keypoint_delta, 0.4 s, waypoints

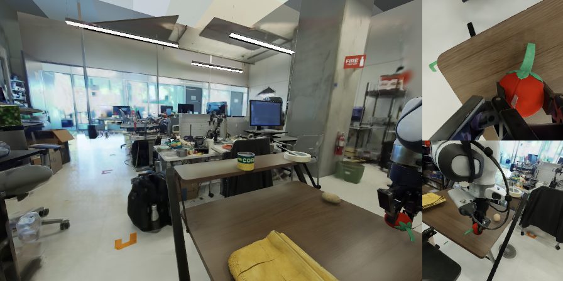R 551 291 406, 0 100 -1, -100 0 -2, 42. Camera 340, 1 18 98, 100 -3 0

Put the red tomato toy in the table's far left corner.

R389439503461500503542501502
